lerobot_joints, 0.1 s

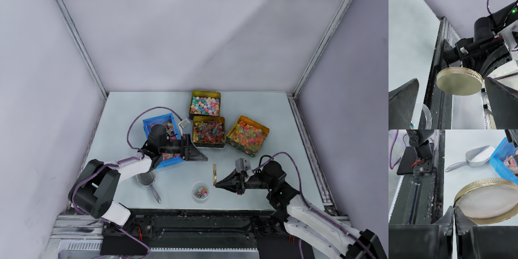R joints 36 41 14 20 -52 -2, 117 -57 185, 3 100 -7, 100 -3 -5, 1. L joints -29 87 40 37 60 -50, 224 -2 206, 1 -100 -7, -52 -6 85, 84. Camera -159 30 951, 56 0 -83, 0 -100 0
{"right_j1.pos": 36.4, "right_j2.pos": 41.0, "right_j3.pos": 14.3, "right_j4.pos": 20.5, "right_j5.pos": -52.1, "right_j6.pos": -2.1, "right_grip.pos": 1, "left_j1.pos": -28.8, "left_j2.pos": 86.9, "left_j3.pos": 39.8, "left_j4.pos": 37.2, "left_j5.pos": 59.9, "left_j6.pos": -50.1, "left_grip.pos": 100}

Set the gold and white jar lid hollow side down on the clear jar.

{"right_j1.pos": 39.1, "right_j2.pos": 45.3, "right_j3.pos": 13.8, "right_j4.pos": 30.5, "right_j5.pos": -48.9, "right_j6.pos": -0.4, "right_grip.pos": 0, "left_j1.pos": -29.8, "left_j2.pos": 89.5, "left_j3.pos": 39.8, "left_j4.pos": 44.8, "left_j5.pos": 61.7, "left_j6.pos": -56.4, "left_grip.pos": 100}
